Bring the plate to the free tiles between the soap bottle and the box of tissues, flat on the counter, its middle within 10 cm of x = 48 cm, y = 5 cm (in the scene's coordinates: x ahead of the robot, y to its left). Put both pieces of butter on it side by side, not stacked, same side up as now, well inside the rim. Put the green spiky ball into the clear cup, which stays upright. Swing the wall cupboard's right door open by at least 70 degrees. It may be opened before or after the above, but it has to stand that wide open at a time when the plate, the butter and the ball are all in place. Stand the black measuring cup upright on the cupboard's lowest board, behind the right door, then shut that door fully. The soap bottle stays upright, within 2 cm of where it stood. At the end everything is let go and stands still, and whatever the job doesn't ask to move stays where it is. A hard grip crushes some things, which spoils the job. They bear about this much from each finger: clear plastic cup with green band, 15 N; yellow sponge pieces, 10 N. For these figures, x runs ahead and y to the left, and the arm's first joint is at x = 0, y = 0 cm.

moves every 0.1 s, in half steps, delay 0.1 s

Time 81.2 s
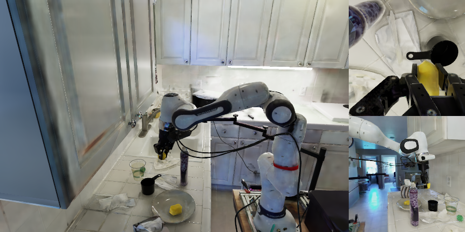C522 R484655493488599501430492429026e609573466

R516544419501520491500
R514532446499514494500
R517534449500514496500
R519540448498516496500
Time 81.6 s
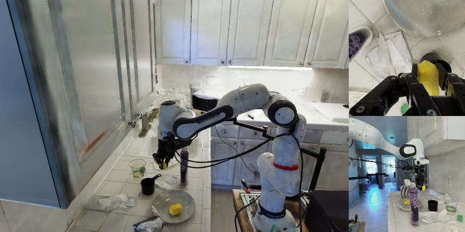C522 R486662480493600501424495436026e608572464

R524548438498520494500
R518538451498516496500
R520542450498516496500
R523546451498516496500
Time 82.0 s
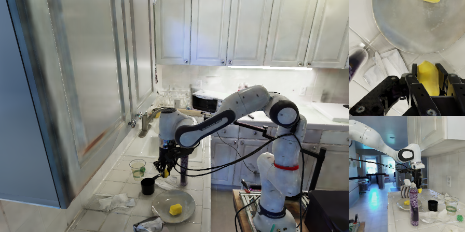C522 R489668472495600501419496442026e609572463

R526556443498518494500
R521542456498514496500
R521548456498516496500
R521554458498516496500
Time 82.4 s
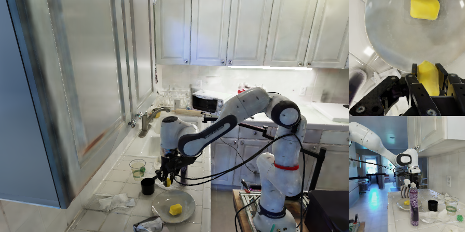C522 R492676464497600500415498448026e609572462

R523566453498518496500
R517552464498514496500
R512556471498512496500
R503554481498510496500
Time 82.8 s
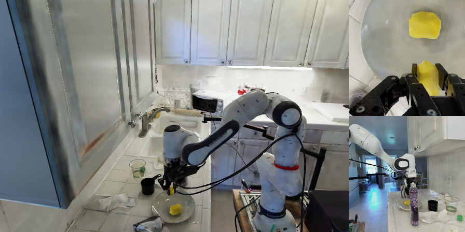C522 R496683459499600500412499453026e608572461

R500558485498508496500
R497554488498508496500
R495548489497506497500
R492540492
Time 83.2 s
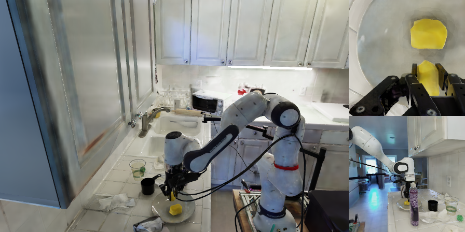C522 R497691457499600501411500455026e606573461

R491534493
R491530493
R491528493
R491528493
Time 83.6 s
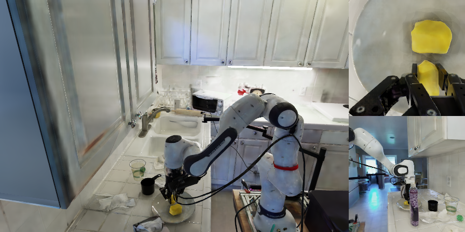C522 R497694457499600501410500456026e604573460

R491528493
R491524493
R491518493497502499513
R491512493497502499513
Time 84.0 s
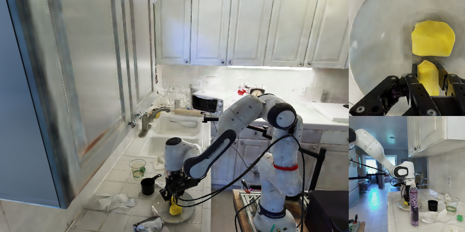C522 R497697457499600501410500456029e603574460

R491510493497502499511
R493508494
R493508494
R493508494
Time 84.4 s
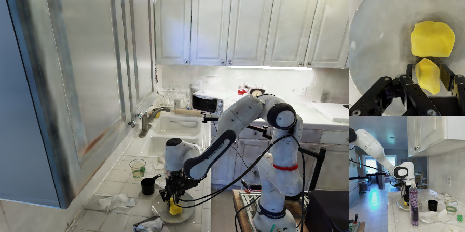C522 R497697457499600501410499456040e602574460

R492506497
R491504499
R492500501
R493498503
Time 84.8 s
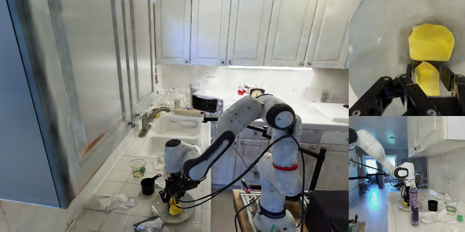C522 R497699456500600500410499457040e601574459

R497496503
R499498503
hold
hold
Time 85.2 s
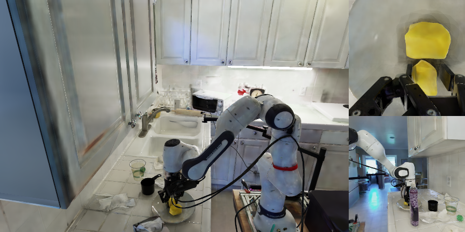C522 R496698456499600500410499457040e601574459

hold
hold
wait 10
R500472500
R500444500
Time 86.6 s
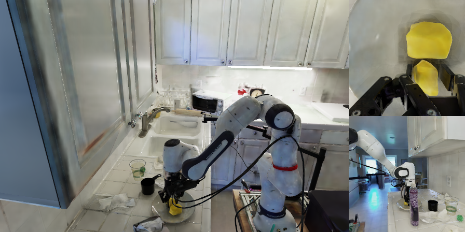C522 R496698456500600500410500457040e601574459

R497416508498496501500
R494396516500492504500
R485390541499476509510
R475392563501464513510
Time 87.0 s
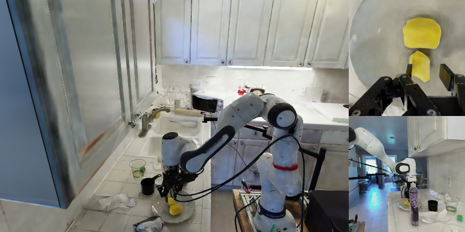C522 R494686458499600499412499453042e605573460

R469406581502454514508
R464418589503450516500
R463434587503450516500
R465444582503450516500
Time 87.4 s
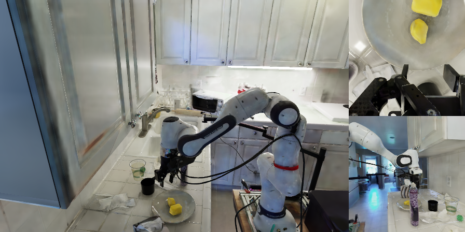C522 R489674469492600498424493435050e608572462

R474462557500462511500
R474466557501462513500
R469466561501458513500
R474476550500468511500
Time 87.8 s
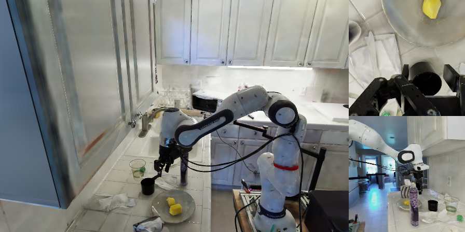C522 R485668479487599496441489420050e609572464

R469478561501464513500
R465480567502458514500
R460482580503452516500
R458484590503450518500
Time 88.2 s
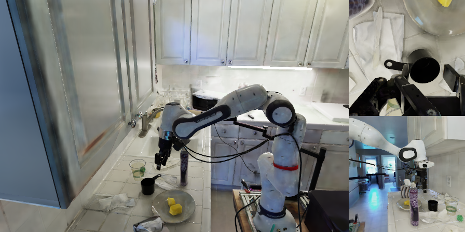C522 R481663489480598492463485409050e607573466

R459492593505450517500
R460498595505448517500
R464506594505448517500
R466514593507448517500
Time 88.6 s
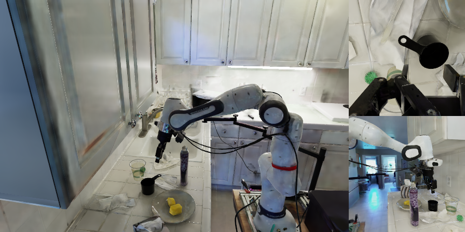C522 R477662502474596486490483402050e602574467

R467522592507448517500
R469530591507448517500
R469538589507448517500
R468544588507448517500
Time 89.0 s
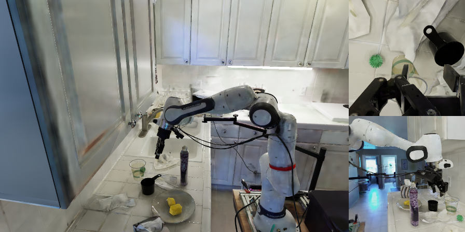C522 R474665515469593480519485403050e594577470

R463550586507448517500
R459554583507448517500
R450560578508448518500
R445560571507450517500
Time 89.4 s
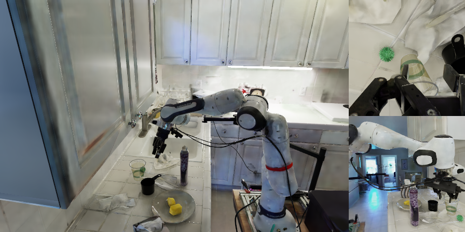C522 R471671524467591473542489410050e586581473

R453546553505464513500
R452540545505468511500
R454534535504472509500
R455528532504474509500
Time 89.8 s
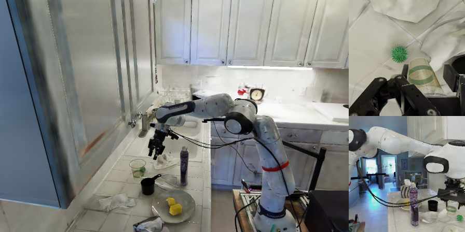C522 R465678531467588468561494421050e576588479

R461526532503478507500
R471520528504486505500
R473516524503488503500
R476512519503490503500
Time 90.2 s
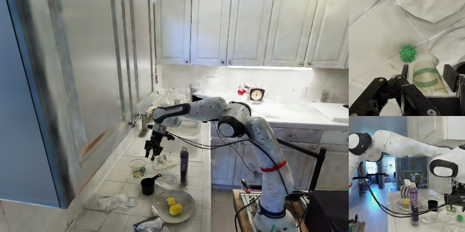C522 R461682534467587464569497428050e571593483

R477512518503490503500
R477512518503492503500
R480514519502492504500
R479514518502492504500
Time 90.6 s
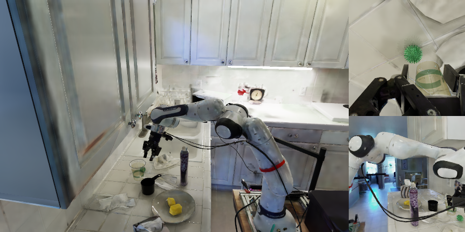C522 R458683535468587463574499432050e568596485

R484512518502494504500
R487508514
R490506513
R493502509
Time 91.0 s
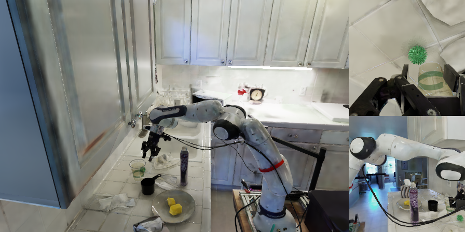C522 R456685536467586461576500435050e566599487

R495502509
R497502508
R497502508
R499504507
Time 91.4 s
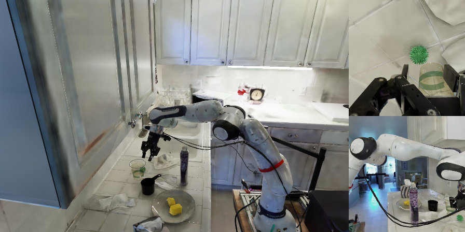C522 R456685537467586462576500435050e566599487

R498502505
hold
hold
hold
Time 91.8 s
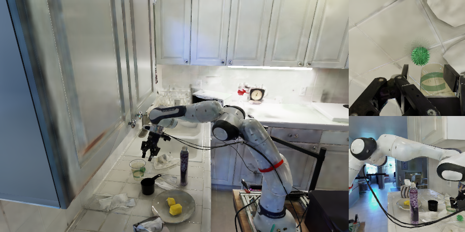C522 R456685537467586462576500435050e566600487

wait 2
R494518492
R486538482
R481552476
R476560473
R478556474
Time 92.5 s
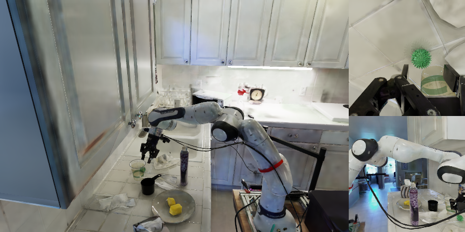C522 R453690535468587461577500436050e564602487

R482550477
R485540480
R487532484
R490524487
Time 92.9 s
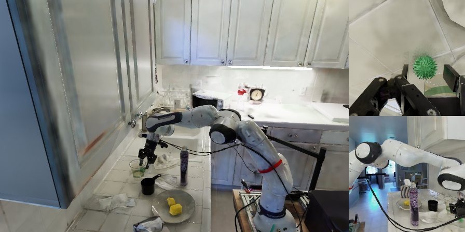C522 R451697532468587461576499435050e562604487

R493520488
R493516490
R494512492
R497508493503502501460
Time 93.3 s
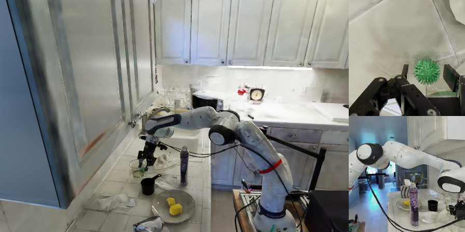C522 R450699531468587461576499435050e561605487

R498506494503502501460
R498504494503502501460
R500504496503502501463
R500504496503502501473
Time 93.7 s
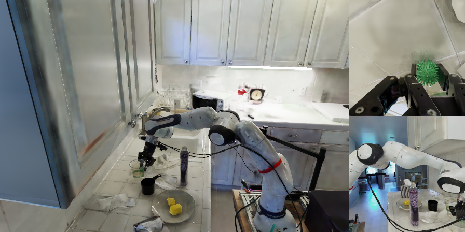C522 R450700531468587462576499435029e561605487

R500504496503502501472
R502504495502502499472
R505504496
R507504495
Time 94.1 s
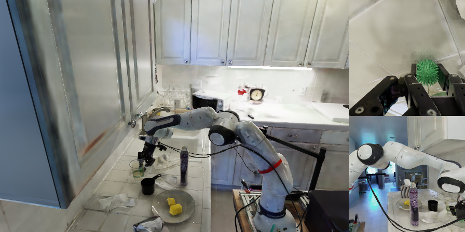C522 R449700531468587463576500435029e560605486

R507504495
R507504495
R510498498
R512490502
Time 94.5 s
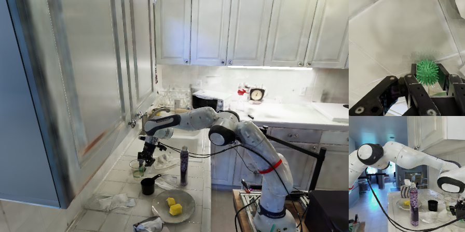C522 R449700531467587463576501434029e560605486

R517478508
R523464512
R528444521
R534424525
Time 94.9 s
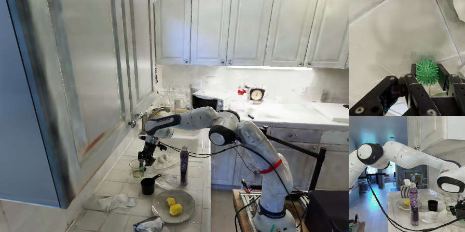C522 R449698533467587464575501434029e561604486

R541414524
R545410524
R540432518497496497490
R533456510498496496490
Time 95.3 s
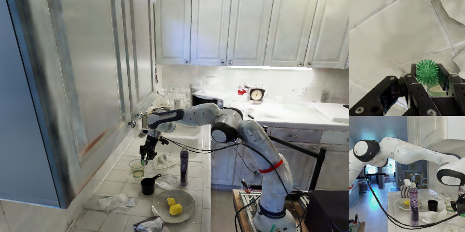C522 R452689536465587464574502433029e564601486

R525476502498496494490
R521488498498494494490
R521490498498494494490
R519488498498496494490
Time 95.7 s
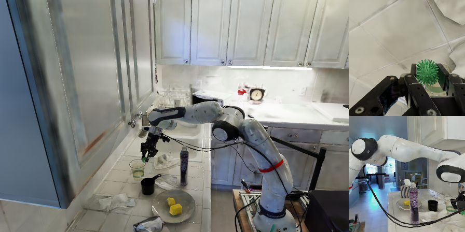C522 R454687537466587464575502433029e565600487

R513486501
R507486501
R503490501
R498494501
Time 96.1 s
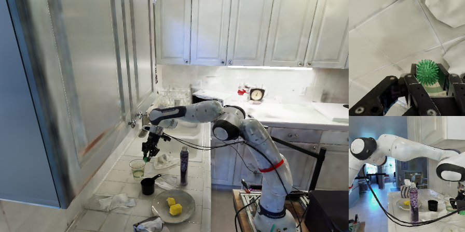C522 R456685537468587463575500434029e566599487

R496500500
R496502500
R496502502
R496502502
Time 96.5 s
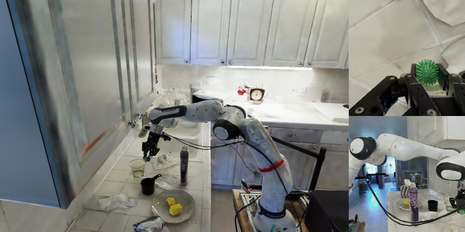C522 R456685537468587462575500434029e566599487

R497502503
R497504503
R497504503
R497504503
R497504503
R496504502
R496504502
R498504501
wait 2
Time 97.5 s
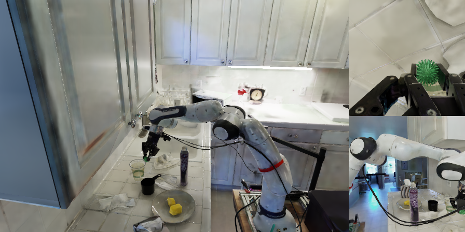C522 R456685537468587463575500434029e566599487

hold
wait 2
R501484497501510502490
R501472493501518502490
R501448487503534503490
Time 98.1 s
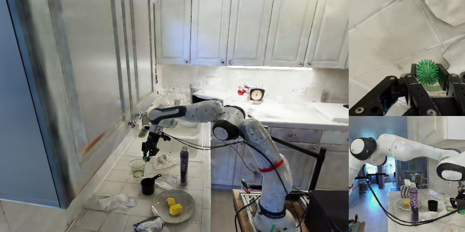C522 R455685538467587463574499432029e567598486

R504428474504544505490
R510416457503552507490
R517412443501554508490
R519426427499554507490
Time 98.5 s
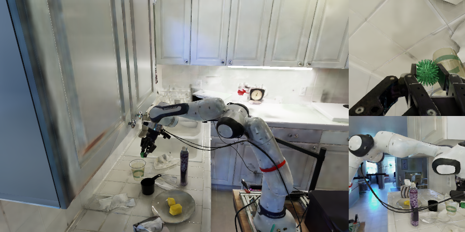C522 R451675536459587472559502419028e570594482

R518440419498552505490
R511470413497546503490
R506494417497540503490
R505510430496532502490
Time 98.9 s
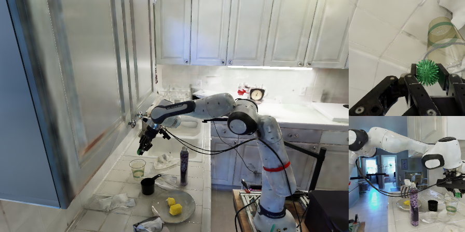C522 R448666525450585483537503407028e577586474

R509516449498526501490
R510516463498520501490
R512514471500518500490
R513512475500514500490
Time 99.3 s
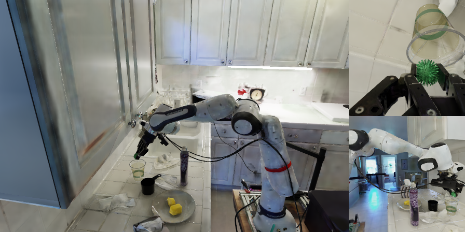C522 R445668517448585488524501403028e579584469

R514510477501512502490
R513508479501510502490
R514508481501510502490
R513508479500510500490
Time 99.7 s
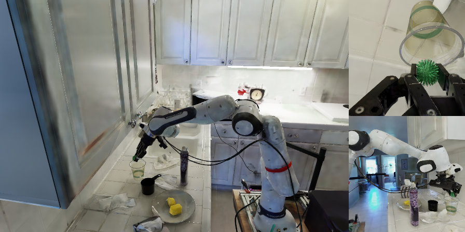C522 R443669514447584489520500402028e578584468

R513510479500508500490
R513508486503506501490
R516506491
R518504497
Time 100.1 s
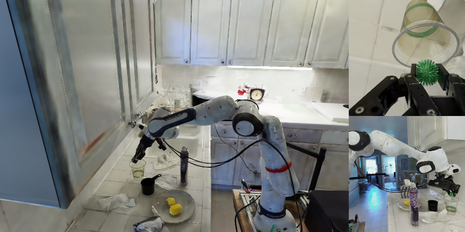C522 R442670512447584490517500401028e578584467

R518504497
R518504497
R518504497
R519502494
